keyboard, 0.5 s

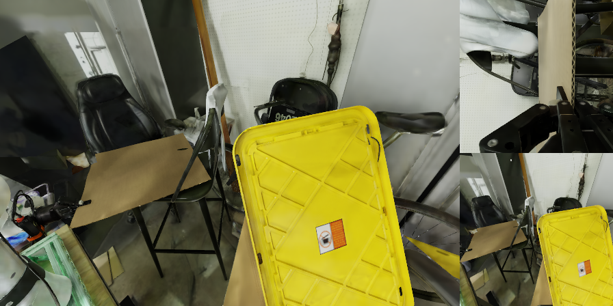R -664 587 528, 93 3 36, -1 100 -5, 2. Camera 544, -5 58 82, 100 8 0

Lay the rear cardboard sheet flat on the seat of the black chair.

> d2 f3 x2
